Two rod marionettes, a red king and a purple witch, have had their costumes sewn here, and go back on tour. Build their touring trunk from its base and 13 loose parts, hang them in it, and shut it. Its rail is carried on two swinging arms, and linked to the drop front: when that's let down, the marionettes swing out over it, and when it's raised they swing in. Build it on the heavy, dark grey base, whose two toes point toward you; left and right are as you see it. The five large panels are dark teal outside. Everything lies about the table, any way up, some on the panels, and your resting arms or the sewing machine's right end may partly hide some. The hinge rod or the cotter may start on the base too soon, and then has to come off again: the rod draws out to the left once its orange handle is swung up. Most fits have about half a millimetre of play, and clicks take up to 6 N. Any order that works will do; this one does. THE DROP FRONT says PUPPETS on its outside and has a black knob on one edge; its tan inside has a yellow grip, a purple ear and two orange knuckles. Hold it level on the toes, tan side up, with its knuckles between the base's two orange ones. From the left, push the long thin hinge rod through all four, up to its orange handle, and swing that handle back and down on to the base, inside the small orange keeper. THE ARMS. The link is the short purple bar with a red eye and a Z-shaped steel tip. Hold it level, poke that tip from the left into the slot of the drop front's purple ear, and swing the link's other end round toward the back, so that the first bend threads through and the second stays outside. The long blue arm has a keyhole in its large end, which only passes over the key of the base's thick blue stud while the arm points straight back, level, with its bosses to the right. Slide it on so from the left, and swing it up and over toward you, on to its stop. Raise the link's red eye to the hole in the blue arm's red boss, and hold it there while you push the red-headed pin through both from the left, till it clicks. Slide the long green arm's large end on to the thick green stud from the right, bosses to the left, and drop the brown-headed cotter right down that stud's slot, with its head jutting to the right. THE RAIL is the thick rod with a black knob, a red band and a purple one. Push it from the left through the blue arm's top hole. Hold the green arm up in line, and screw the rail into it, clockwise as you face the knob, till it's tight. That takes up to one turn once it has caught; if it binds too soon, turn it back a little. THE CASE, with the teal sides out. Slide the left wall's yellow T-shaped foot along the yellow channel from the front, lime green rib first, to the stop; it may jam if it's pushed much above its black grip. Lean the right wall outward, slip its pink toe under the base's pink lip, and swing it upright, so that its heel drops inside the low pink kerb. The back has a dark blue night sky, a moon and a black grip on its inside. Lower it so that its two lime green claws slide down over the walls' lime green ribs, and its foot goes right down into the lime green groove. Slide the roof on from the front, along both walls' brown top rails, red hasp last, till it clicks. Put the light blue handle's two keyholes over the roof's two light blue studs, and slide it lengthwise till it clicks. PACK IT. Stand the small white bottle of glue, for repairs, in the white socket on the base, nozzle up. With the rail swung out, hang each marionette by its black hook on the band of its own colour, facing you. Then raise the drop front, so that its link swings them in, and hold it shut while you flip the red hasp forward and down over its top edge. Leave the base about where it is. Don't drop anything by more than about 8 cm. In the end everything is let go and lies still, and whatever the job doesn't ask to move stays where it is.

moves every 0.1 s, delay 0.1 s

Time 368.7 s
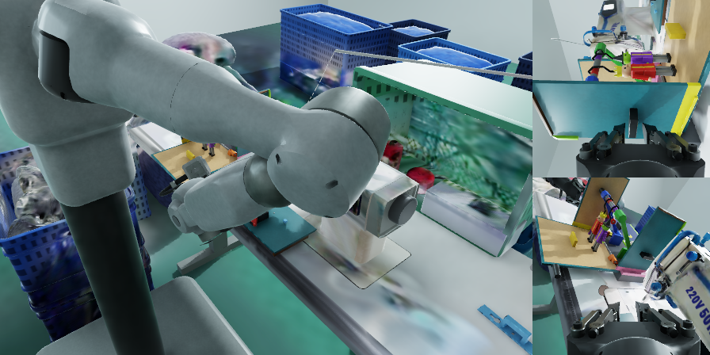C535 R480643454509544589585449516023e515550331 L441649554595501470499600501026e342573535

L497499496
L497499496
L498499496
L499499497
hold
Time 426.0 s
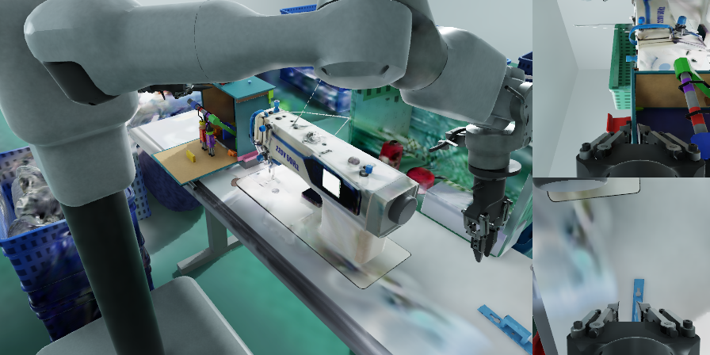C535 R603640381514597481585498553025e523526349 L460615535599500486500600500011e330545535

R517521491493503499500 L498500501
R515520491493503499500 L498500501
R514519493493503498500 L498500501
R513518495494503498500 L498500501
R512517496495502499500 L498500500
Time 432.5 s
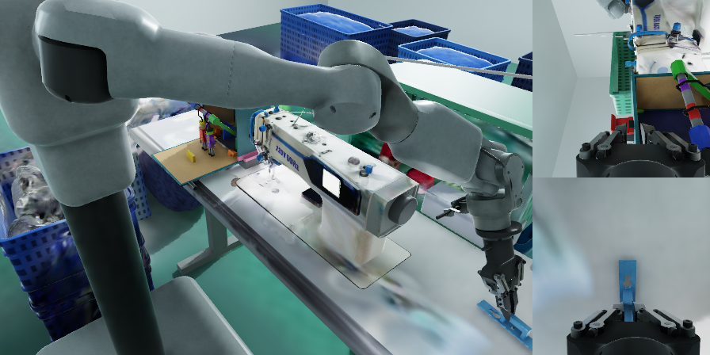C535 R621670369523587457587501549013e528553377 L455613535598501481500600505022e326544533

R497473501503498502500 L498485505506504498500
R493467505506495504500 L499487505505503498500
R492461506508495505500 L499489504505503499500
R494473502505497504500 L500492504504502499500
R494475504505496503500 L500491503503502499500
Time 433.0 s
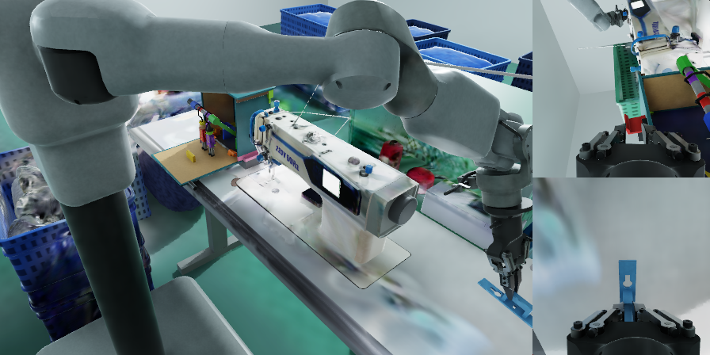C535 R618656372520591465584502554013e528539367 L453608537597502474502599514024e323542531

R489472508507494504500 L499490502504503499500
R488465510509494504500 L499488504505503498500
R493475505506496502500 L500491504503501498500
R491478507505495502500 L500492503503501499500
R486475512506493503500 L500490502505503499500
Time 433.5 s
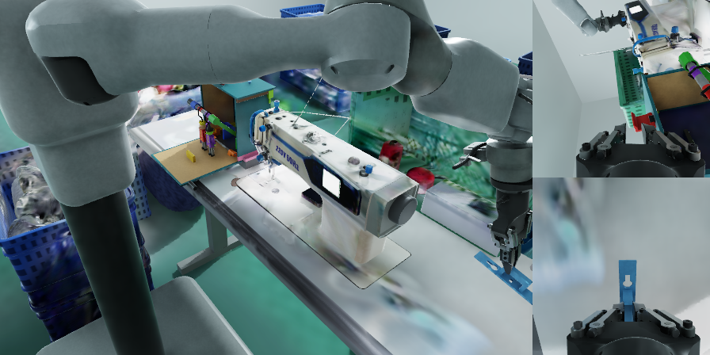C535 R614643377518596477579500562013e526529356 L452605537595502470504598519024e322541530

R485468514508493503500 L500488503505503498500
R490478509506496502500 L501491503503502498500
R490479510506495501500 L500492502503502499500
R485477515507492502500 L500490502505503499500
R483471518508492502500 L500488504505503498500
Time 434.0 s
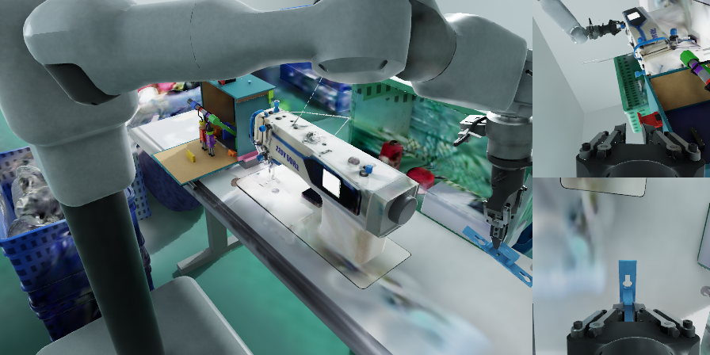C535 R607632383515598489571497570013e522524346 L451602537594503466506597525024e321541529

R489480512506495501500 L500491503503502498500
R488481513506494500500 L500492503504502499500
R483479516506492501500 L500491502505502499500
R480475520507491501500 L501488504505502498500
R488482514505495500500 L501492502503502498500
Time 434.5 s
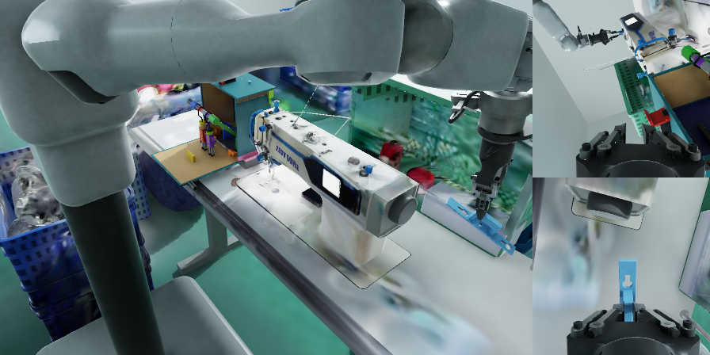C535 R599621391513599502561490578013e517522337 L451598538592504462509594532024e320540529

R487483514506494500500 L501491502503502498500
R482481517506492500500 L501491502504503499500
R479477521507491499500 L501489502505503499500
R485484515505494499500 L501491503504502499500
R485486515505493499500 L501492502503502498500
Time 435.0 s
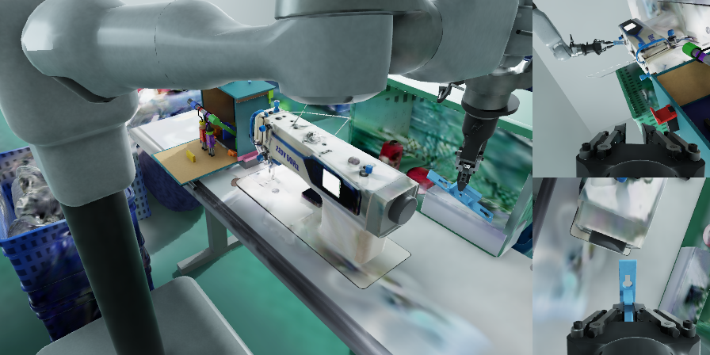C535 R591612400513598514551481584013e513522330 L450595538591506458511592537024e320540528

R481484518506491499500e491498489 L501491502504503498500
R477480522507490499500e490499488 L502490502505503499500
R485486514504494499500 L503491502504502499500
R484487515504494499500 L503492501504502498500
R479486519505491498500 L502492501504503499500
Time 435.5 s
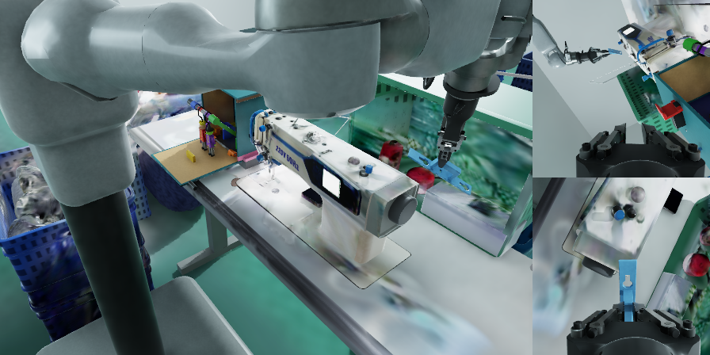C535 R583605409512596524539473588013e509523325 L450592539589507455514590542024e320541528

R476482524507489497500 L502490502505503499500
R484488516505493498500 L503492501503502498500
R483489516504493498500 L503492501503503498500
R479487519505491497500 L503493500504504499500
R474484524506489496500 L503490501505503499500
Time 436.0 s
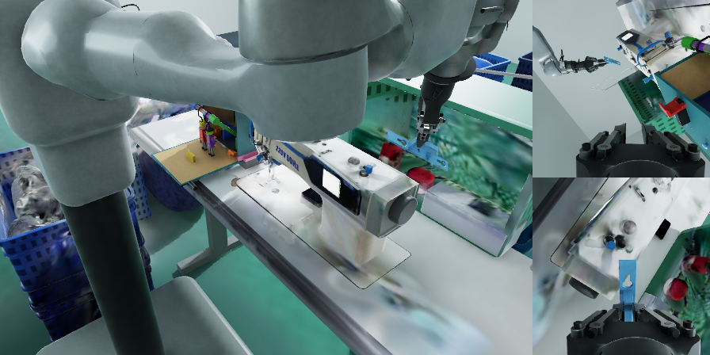C535 R573598418511594534525465590013e507525321 L450590539587509451517587546024e320541528

R483489516504493498500 L503492501503502499500
R482491517504493497500 L503493500503503499500
R478489520505491496500 L503493500504503499500
R472487524505488496500 L504491500505504498500
R484492515503493497500e498499498 L503493500503503499500
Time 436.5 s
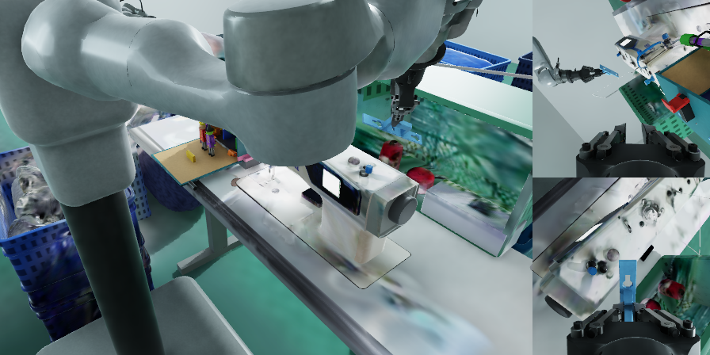C535 R564593427510590542511457590013e505528318 L450588539584512448520584550024e321541529

R483493515503493496500 L504493501503502499500
R478492519503490495500 L504493500504503499500
R472490524504488495500 L504491499505504499500
R472490523504488495500 L504492499505505499500
R471491524504488494500 L504492499505505499500
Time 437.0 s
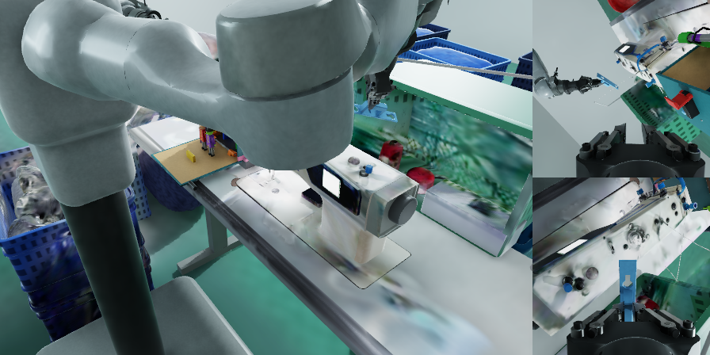C535 R552588438509586550490451586013e504528318 L451585538581515443524580555024e322542530

R473492522504488494500 L505493499505504499500
R472493522503488494500 L504492499505504499500
R472494523503488494500 L504492499504505499500
R473495521502488494500 L504492499504504499500
R473497520502488494500 L504494499505504499500
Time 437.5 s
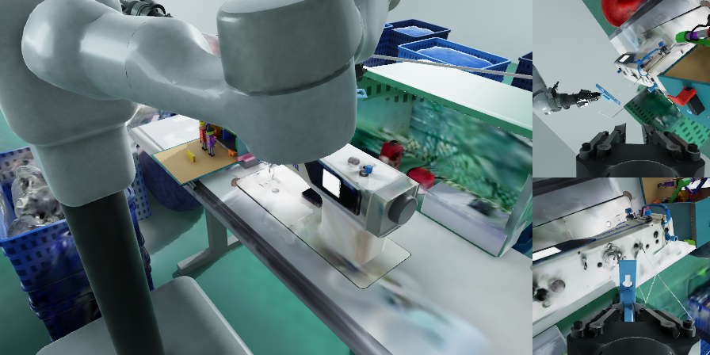C535 R539584450506582558468447578013e505527318 L452583538576519438528576559024e324542532

R471497522502487493500 L504494498505505499500
R473498519501488494500 L504494498504505499500
R473499519501488494500 L504494498504504500500
R472499522501487493500 L504494498505505500500
R474500518501488494500 L504493497504504499500
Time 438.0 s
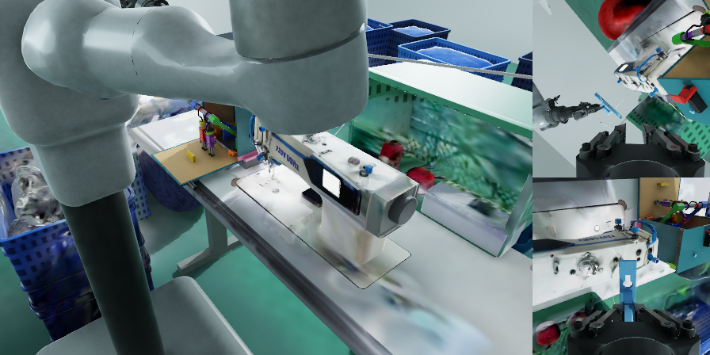C535 R526581460503579562447449568013e507522322 L452582537571525434532572562024e327542534

R474501518501487494500 L504494497504504499500
R472501521501486493500 L502496496505505500500
R475502517500489494500 L504494497504505499500
R475503517500488494500 L504494497504504499500
R473502521500486493500 L503495497506505500500
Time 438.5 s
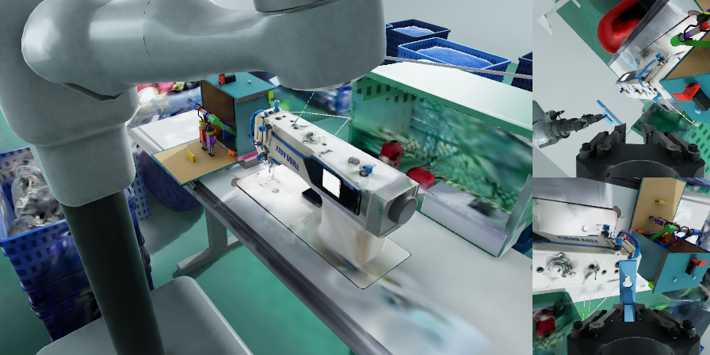C535 R514581470498577564429454553013e510517329 L453581535566529431537567564024e330543535

R477503516499488495500 L503494497505504500500
R476504516499487494500 L504494496504504499500
R474504520500485493500 L502496496505505500500
R479504516500489495500e504480522 L503495496504504499500
R479505516500489495500e503478525 L503494497505504499500
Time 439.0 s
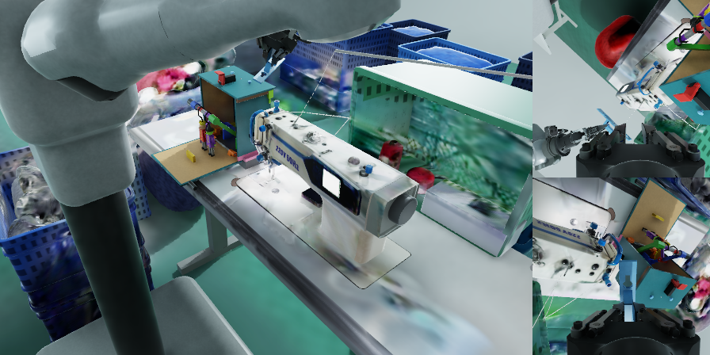C535 R502581479492577564414462534013e514510339 L453580533561536429541562566024e332543537

R477505519499485493500 L502496495506506500500
R482504515499489495500 L503494496504504499500
R482505516499488496500 L503495496504504499500
R478505520500484495500 L501497496506505500500
R474507524500482495500e501479541 L503495494507506500500
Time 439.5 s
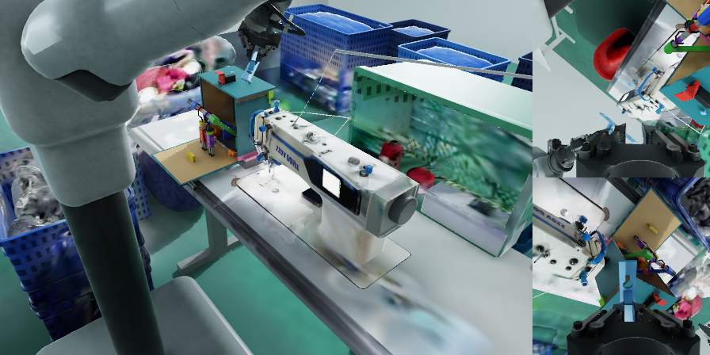C535 R493583486486578561406469517013e516503350 L453580532556541428545558568024e334542538

R474508523499482495500e498476544 L503494494507506500500e507492504
R478509521499483494500 L502494493507506500500e506491504
R479508521500483495500 L501496494508506501500
R478509520500483497500e496486541 L501497493508505501500
R480508520500484498500e492483542 L502496493508505500500
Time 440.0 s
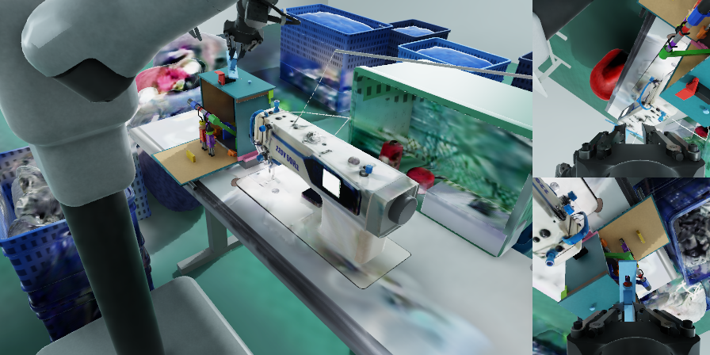C535 R479585499472579555404477483013e517496371 L453579530548552429550550571024e337540539

R485509518499485498500 L501496494508505500500
R485508518500485499500 L502496494508505501500
R486508517501486500500e493494536 L502496494508505501500
R486507517501486500500e490492536 L502495494508505501500
R490509514501487499500 L501495495508505501500e504488502
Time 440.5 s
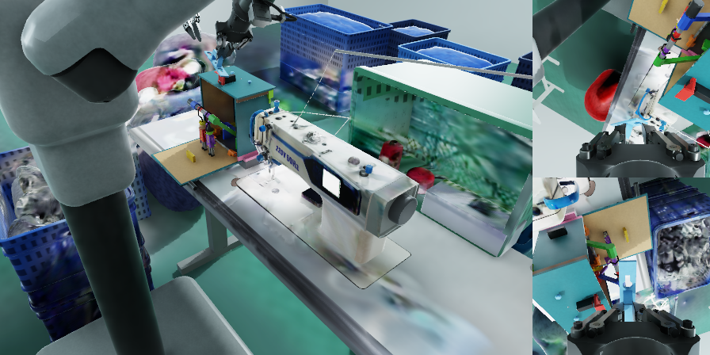C535 R470588506459578548411478460013e515493387 L453580528541562433554542573024e338538540

R490507515502488500500 L501496494508505501500e504486501
R490507512501488502500 L501498495508504501500
R491505512502489502500 L501498496508503501500
R496504509501494501500 L501498497505502500500
R496503506501495502500 L501497497505502500500
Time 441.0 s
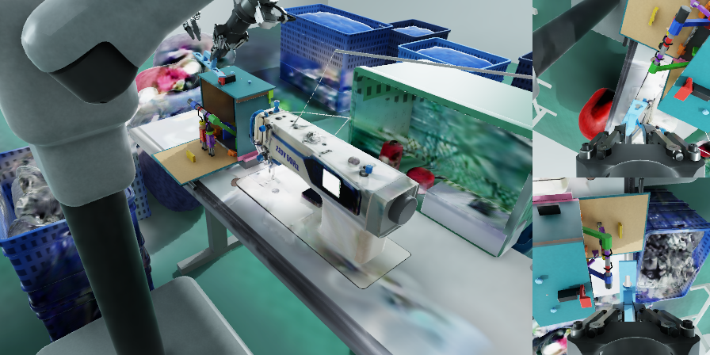C535 R464590513448576539423478440013e513495400 L452579526535572440558534574024e340534541

R496502506502494502500 L501498498506502501500e503488500
R497504506502494502500 L502497497506502501500e503486500
R497503505502495502500 L501498497506502501500
R497502505502495502500 L501499498506502501500
R497502505502495502500 L501498498506502501500
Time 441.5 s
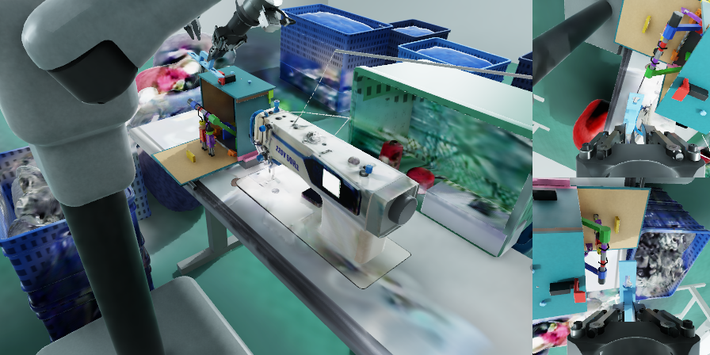C535 R462591515441573536430478432013e514499405 L452579526532578446559528576024e340530541

R498502505503493503500e507518508 L501498498507502502500
R498503504503492504500e508522508 L501498498508502502500e504482499
R499502504502496503500 L501498497505502501500e503484499
R501501503 L500498498
hold
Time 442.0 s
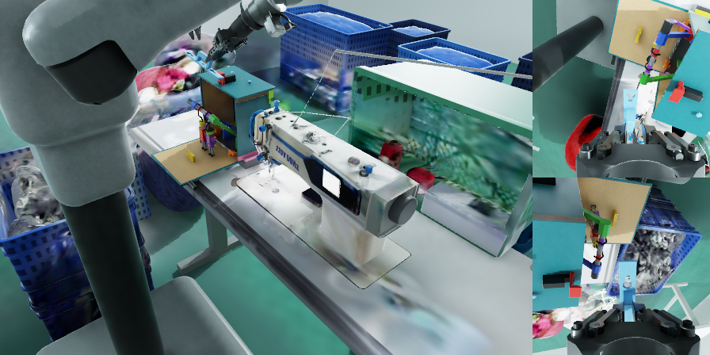C535 R461592516435569532438477425013e516505408 L452579525529584453559523577024e341526541

L501499499
L502499499
L502499499
L501499499
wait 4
L503506494501500501500
L505512489501500503500
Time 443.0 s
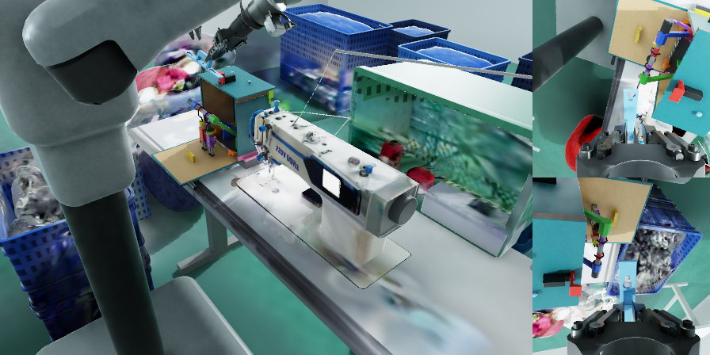C535 R461592517435569532438477425013e516505408 L453579525529584454560522577024e342525541

L503511489500500503500
L502511492e503489499
L502511494e502487498
L500510495
L501508496
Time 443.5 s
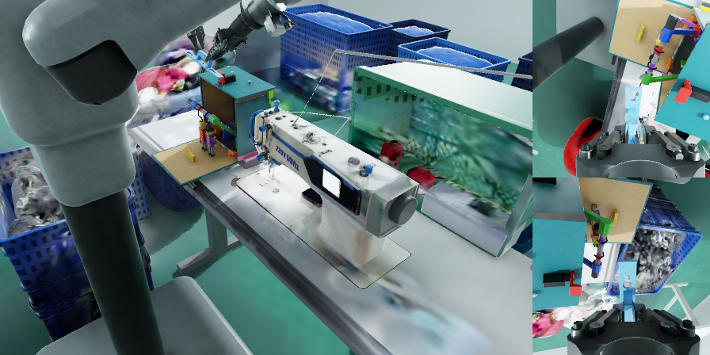C535 R461592517435569532438477425013e516505408 L455584521527585454559523577024e344522541

L501506497
L501506497e503489498
L501505497e503486498
L500505499
L500505498
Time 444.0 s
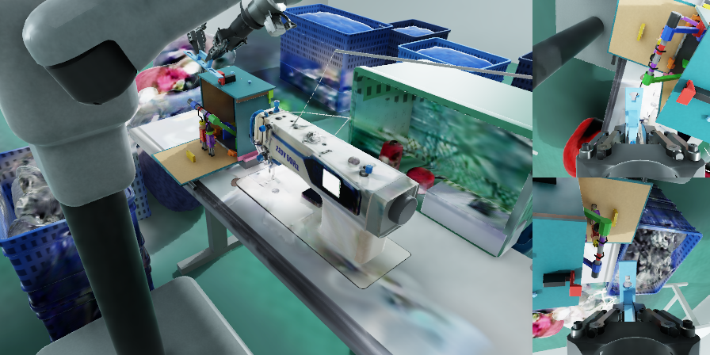C535 R461592517435569532438477425013e516505408 L455587519527585454559523577024e345518540

L500504498
L500503498e502492498
L500502499e502492498
hold
hold
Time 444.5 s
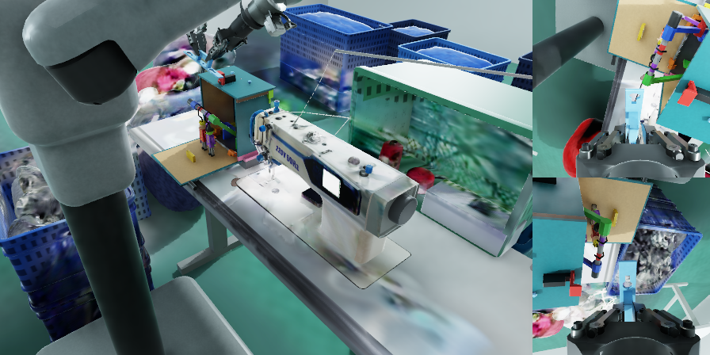C535 R461592517435569532438477425013e516505408 L456588519527585454559523577024e345516540

L500501500500500500494
L500501500500500500494
L499500500500500500488
L499500500500500500489
L500500500500500500491
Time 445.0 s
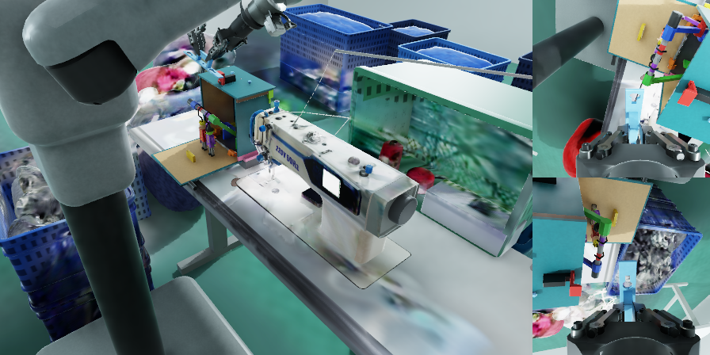C535 R461592517435569532438477425013e516505408 L456588519527585454559523577017e345516540

L500500501500500500493
L500500500500500500495
L500500500500500500495
L500500500500500500504
hold
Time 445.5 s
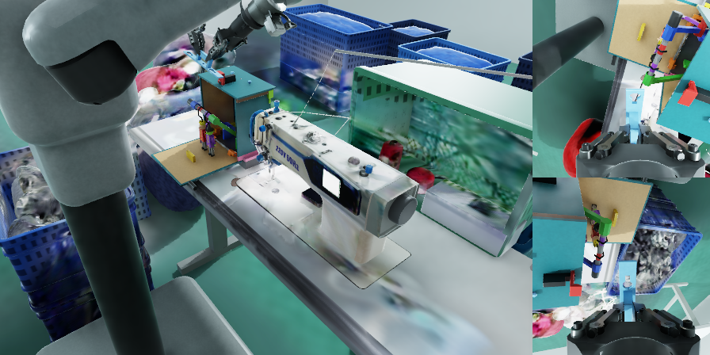C535 R461592517435569532438477425013e516505408 L456588518527585454559523577013e345516540

hold
hold
R500500500500500500514
R500500500500500500513
R500500500500500500511
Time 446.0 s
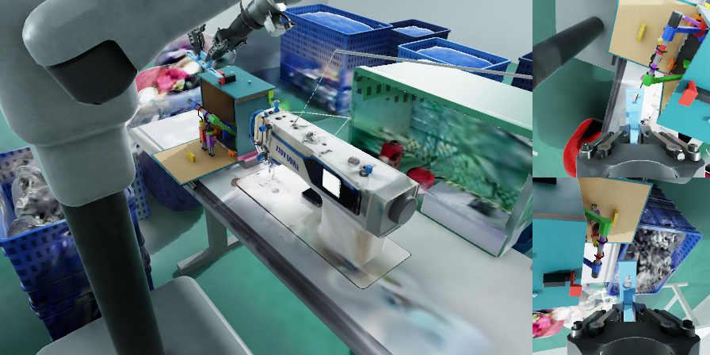C535 R461592517435569532438477424015e516505408 L456588518527585454559523577013e345516540

hold
hold
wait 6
R511490495
R522479490
R520483494
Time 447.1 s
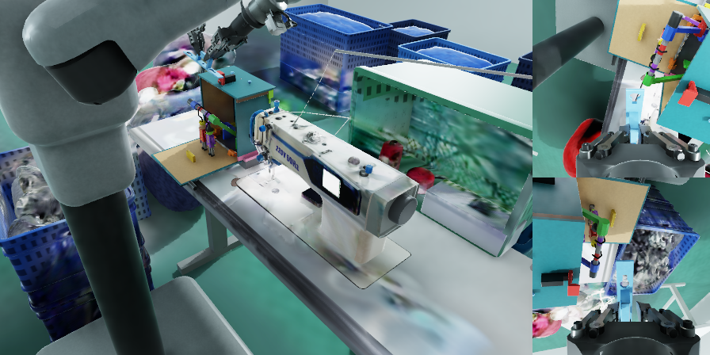C535 R462589515434568531439477424025e516505408 L456588518527585454559523577013e345516540

R511493498
R502501498
R501502498
R501501498
R501501498
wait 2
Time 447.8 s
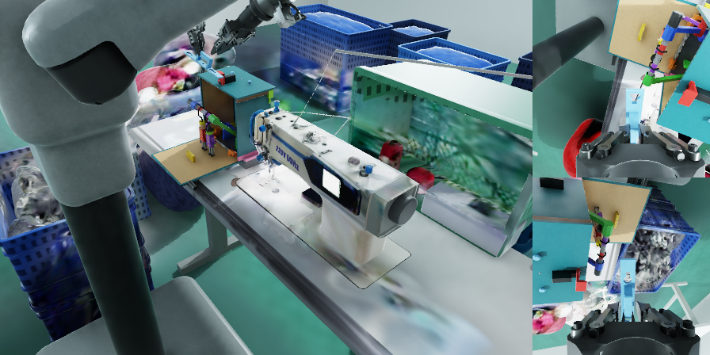C535 R466586515435569533438478424025e516503404 L456588518527585454559523577013e346516540

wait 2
R506494497 L503505513500502498500
R512488494 L505509526500505496500
R512485491505500496500 L511513530498505496500
R509486489510500491500 L518513526497504496500e529491506
R503485485511499489500 L521512522496504496500e532491506
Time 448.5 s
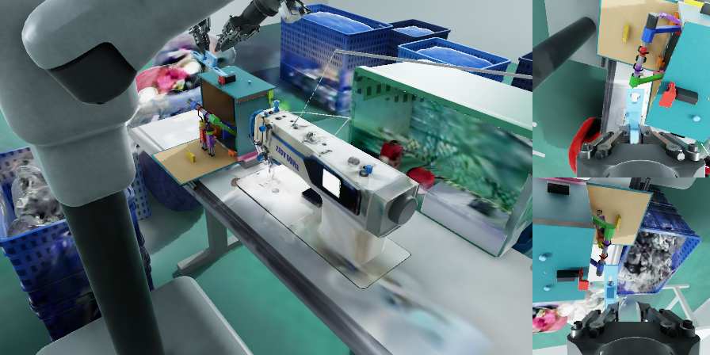C535 R469583512438570535438483423025e516500399 L459591527529582451566520572013e350516542

R501484484512499489500 L520511522497503497500
R501485485512499488500 L519512520497503497500
R500486484511499488500 L520509518497503496500
R500486486511499488500 L518509517497503496500
R500486486511499487500 L517510516497502496500
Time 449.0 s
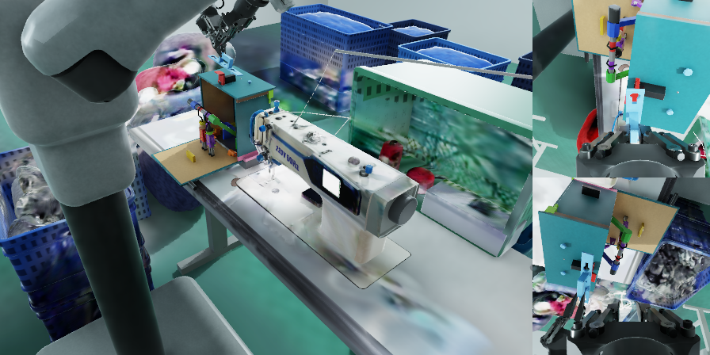C535 R471577505452574548439511422025e515492382 L469595536531577445573518566013e365515545

R500487487510498487500 L516510514498502496500
R500487487509498487500 L514510513498503495500e523503502
R501489489509499486500 L512509512498503495500e521503502
R500490489509499486500 L509512513499502496500
R499491489508498486500 L508513510500502496500
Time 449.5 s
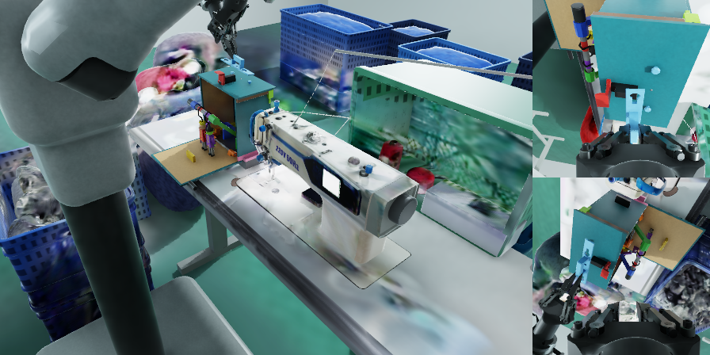C535 R472572499467574559445536424025e511488369 L476598542535572440577514562013e375517546

R500491490507499486500 L507511507500502496500
R500494494505499491500 L505507504
R499495495504499492500 L503507503500501498500
R501495496505499490500 L503506502501501497500
R498495495504499491500 L502507501501501497500
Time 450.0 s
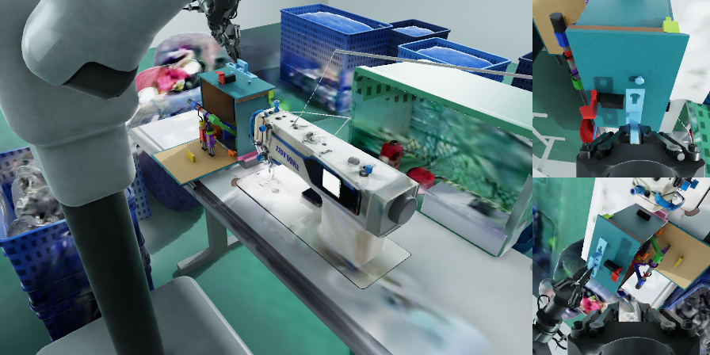C535 R472568495483572567457555429025e507485360 L479603545538570440580508560013e379521547

R499495496504499491500 L501506501501501498500e503497499
R500495497504499489500 L500507501502500498500e502496499
R499496496504499490500 L500507502
R498496497504499488500 L499505500503500498500
R498497498505499485500 L499506500504499498500
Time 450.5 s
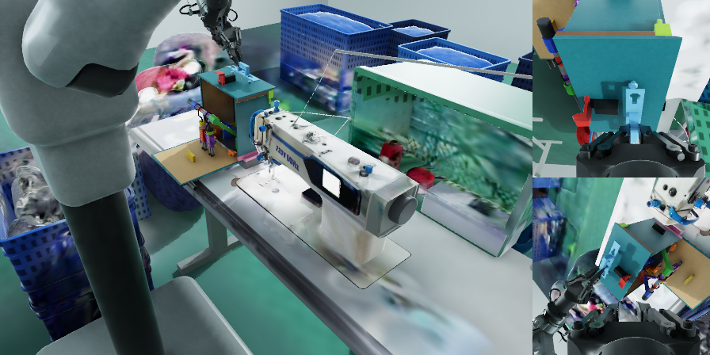C535 R473567493493570571467566432025e504482357 L480605546541570441580503560013e379520547

R496498499503498490500 L498503498
R495500498500498497500 L499501498
hold
R500499501 L499501501
R500499502 L499502500
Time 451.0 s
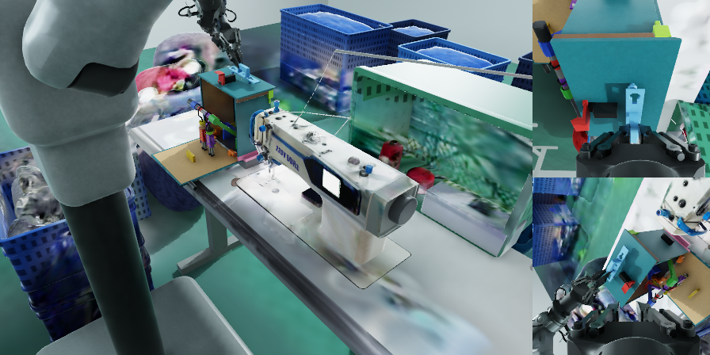C535 R473566492501568574477572434025e501480356 L480606546542571444580500560013e377520547

R500499502 L499502500
L499501501
L499501500
hold
L498502500499500500500
L497504499498499499500
L498503499
hold
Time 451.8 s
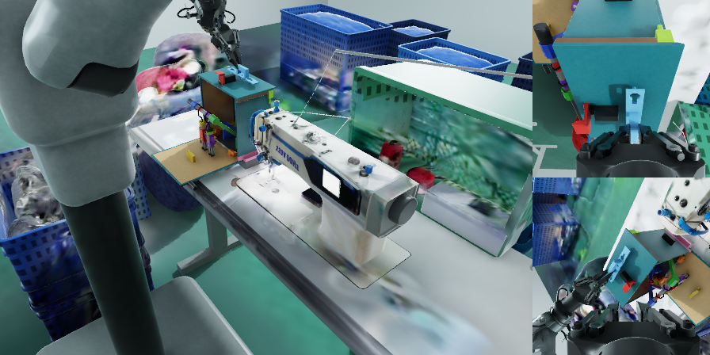C535 R473566493501568574477572434025e501480357 L479607546543571444579500561013e377520547

L501499498
L501499498
hold
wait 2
L501500499500500499507
L502500499
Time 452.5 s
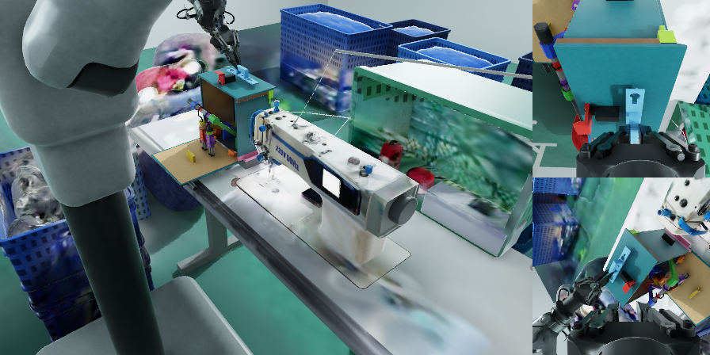C535 R473566493501568574477572434025e501480357 L479607546544570444579500561013e376521547

hold
L500501500
L500502500
L500504500
L500505500
L500505500
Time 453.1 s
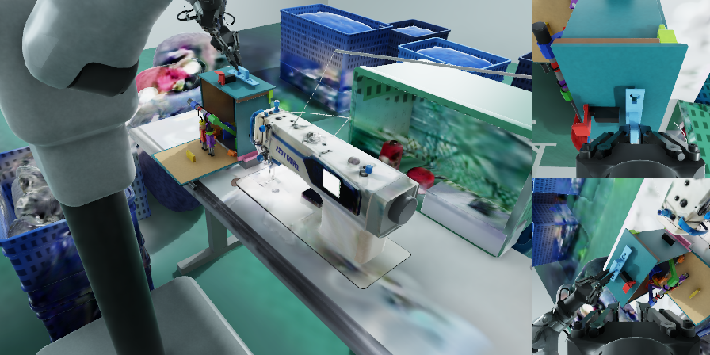C535 R473566493501568574477572434025e501480357 L479608545544570443579500561013e376521547

L500505501
L500505501
L500503501
hold
hold
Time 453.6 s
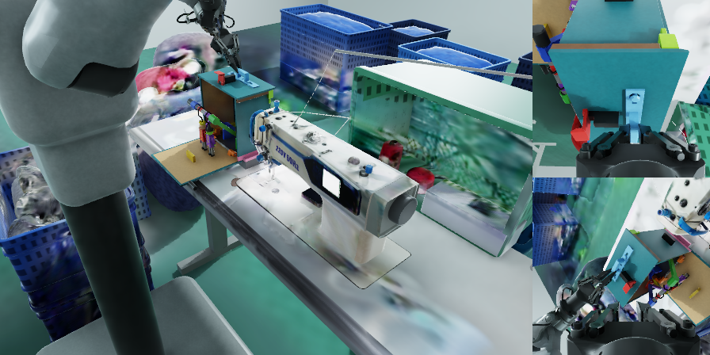C535 R473566493501568574477572434025e501480357 L479610546544570443579500561013e377522547

hold
L499501503500500500504
L496500506
L494500507
L493500508
L493501508
L494501508501500500500
